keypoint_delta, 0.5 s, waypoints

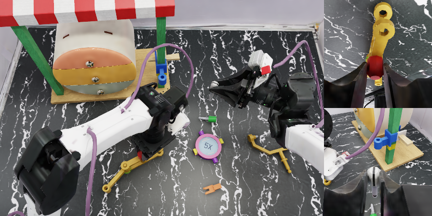R 146 649 389, -92 0 39, 39 0 92, 19. L -49 783 247, -1 100 -2, 64 -1 -77, 24. Camera 853, 0 90 44, 100 0 0

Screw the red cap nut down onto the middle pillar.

R500500500507500517493500483 L503501503490499522516499480
